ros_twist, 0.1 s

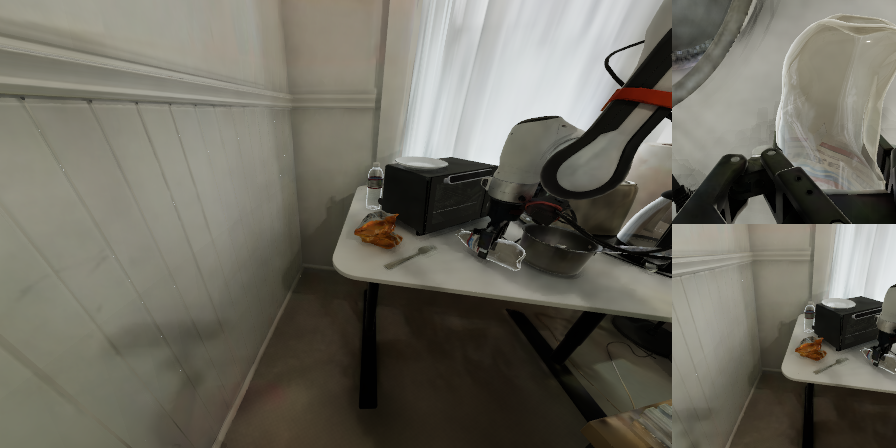R 440 144 18, 3 -4 -100, -47 88 -5, 58. Camera 16 665 372, 87 -16 -46, -18 -98 0

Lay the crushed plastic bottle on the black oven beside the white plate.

twist: {linear: {x: 0.000, y: 0.000, z: 0.000}, angular: {x: 0.00, y: 0.00, z: 0.00}}
gripper: {position: 0.018}
